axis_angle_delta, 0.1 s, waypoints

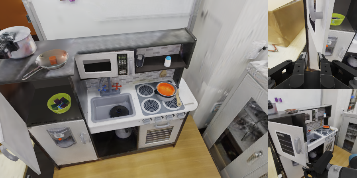R 425 325 147, 87 14 -46, 15 -99 0, 24. Camera 160 -1 815, 67 -17 -72, -24 -97 1

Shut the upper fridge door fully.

position: 2.9 2.0 0.0; rotation: 0.01 -0.18 -0.98 0.5; gripper: 2.3
